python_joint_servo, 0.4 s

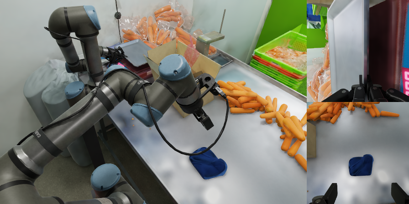R joints -73 -55 -110 -78 84 15, 376 -357 418, 48 1 -88, 0 -100 -2, 88. L joints -13 -97 -149 10 37 140, 423 595 148, 85 13 -51, -50 -7 -86, 7. Camera -12 -742 991, 33 65 -69, 89 -45 0
right.servo_j([-1.279, -0.954, -1.928, -1.364, 1.468, 0.266])
right.gripper.move(0.088)
left.servo_j([-0.220, -1.695, -2.602, 0.183, 0.642, 2.451])
left.gripper.move(0.007)

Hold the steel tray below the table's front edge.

left.servo_j([-0.192, -1.474, -2.582, -0.079, 0.633, 2.474])
left.gripper.move(0.000)
